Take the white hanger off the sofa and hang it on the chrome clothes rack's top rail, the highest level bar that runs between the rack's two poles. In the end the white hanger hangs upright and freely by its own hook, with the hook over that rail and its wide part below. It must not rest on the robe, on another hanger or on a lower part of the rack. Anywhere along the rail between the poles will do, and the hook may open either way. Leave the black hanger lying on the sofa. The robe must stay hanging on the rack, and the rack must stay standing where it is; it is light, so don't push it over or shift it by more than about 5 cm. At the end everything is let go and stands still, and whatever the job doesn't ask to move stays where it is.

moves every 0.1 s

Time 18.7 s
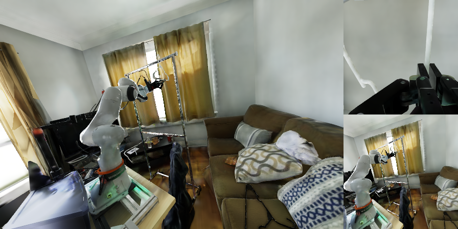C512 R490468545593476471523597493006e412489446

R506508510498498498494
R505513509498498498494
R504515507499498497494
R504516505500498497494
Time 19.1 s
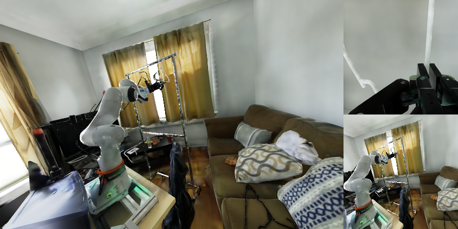C512 R490472547593476472522597492006e413491448

R503514502500498497494
R502511500500498497494
R502506498500498497494
R502503498501498497494
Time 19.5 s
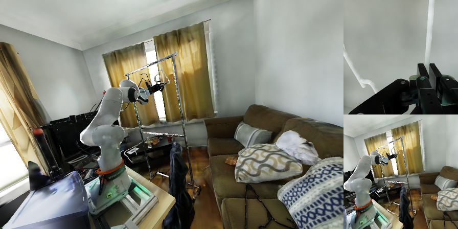C512 R491476548593476472522597491006e413491448

R502501497501498497494
R502500497501498498494
R501500497
R501499497
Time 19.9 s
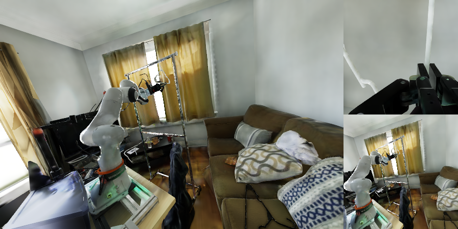C512 R491476548593476472523597492006e413491448

R501499497
R500498498
R499498499
R498498501
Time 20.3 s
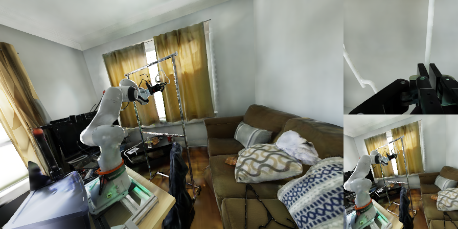C512 R491476546593475473524597493006e413490447

R499498502
R500499503
R501500503
R502501502
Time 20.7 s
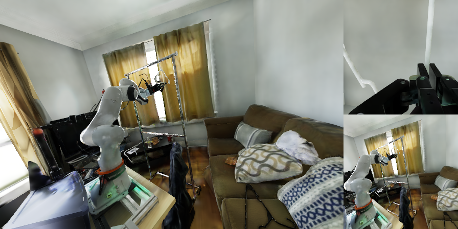C512 R491476546593474473524597493006e413489446

R502501502
R502501502
R501500503
R501500502
R500500502
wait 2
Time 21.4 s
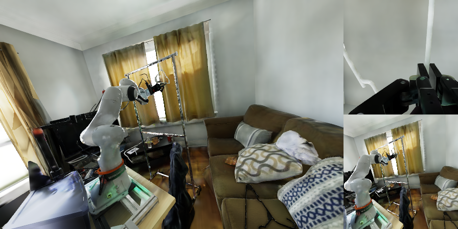C512 R491476547593474474524597493006e413489446

R500501501500501500514
R500501501500501500512
R500501501500501500531
R500502501500501500523
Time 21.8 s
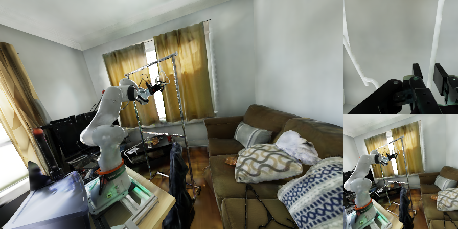C512 R491476547593474474525597493021e413489446

R500502501500501500524
R499503501500501500518
R493502503500501500509
R486501504
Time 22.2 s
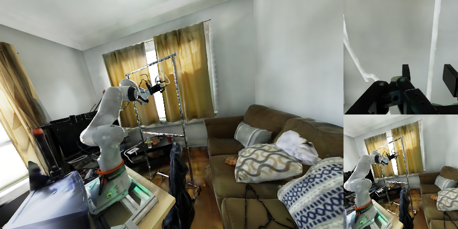C512 R491476548593474474525597493042e413490447

R472499505
R460498504
R451494490
R448491478
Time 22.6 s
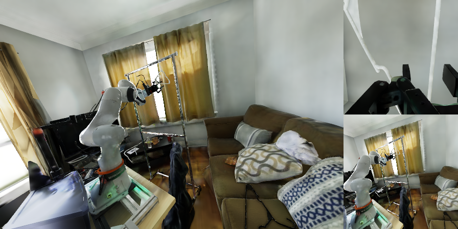C512 R480476549593474474525597494042e410490447

R454489465
R462487455
R477491460
R488495467
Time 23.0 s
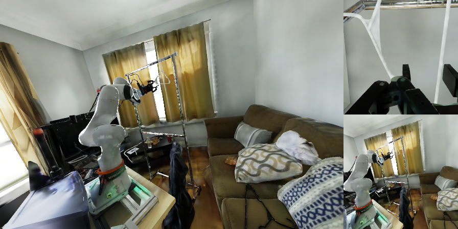C512 R470472543593474474525597494042e406485443

R495500475
R498504481
R500506483
R500505484
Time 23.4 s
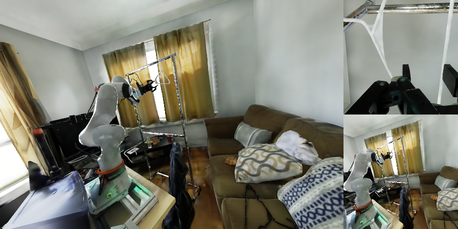C512 R469471540593474473525597493042e406482440

R499504487
R498503491
R498504496
R499504499
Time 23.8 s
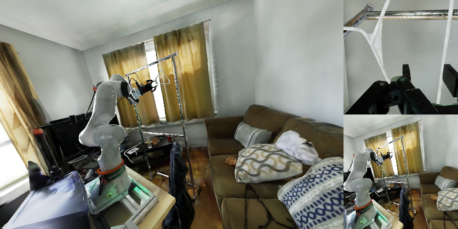C512 R469472537593475473524597493042e406480438

R500503501
R501502502
R501500502
R501499502
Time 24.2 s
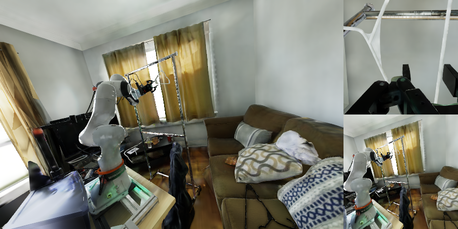C512 R469472537593474473525597492042e406479437

R500499502
R500499502
R500499502
R500499502
R500499502
R500499502
R500499502
R500500502
R500501503
R500501503
R500501503
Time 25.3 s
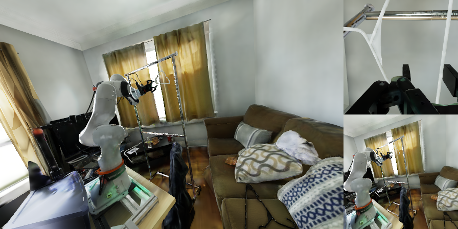C512 R469472537593474473524597493042e406479438

R500501502
R499501502
hold
hold
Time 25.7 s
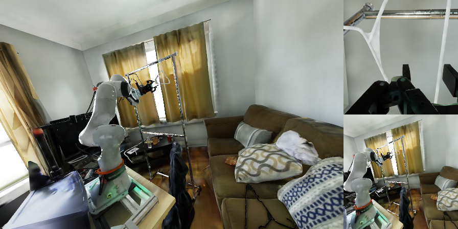C512 R469472538593475473524597493042e406480438

hold
hold
hold
hold
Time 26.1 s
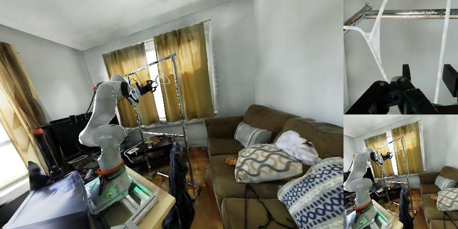C512 R469472538593475473524597493042e406480438

hold
hold
hold
hold
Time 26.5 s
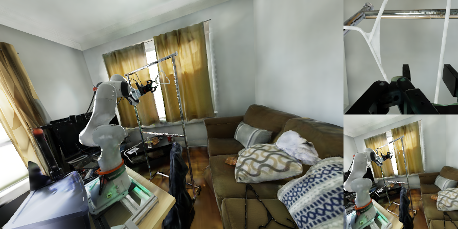C512 R469472538593475473524597493042e406480438

hold
hold
hold
hold
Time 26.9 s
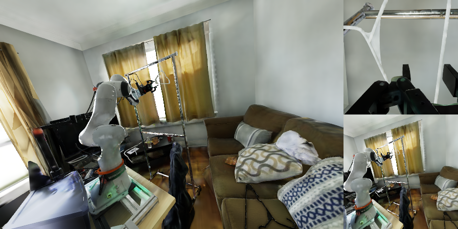C512 R469472538593475473524597492042e406480438

done
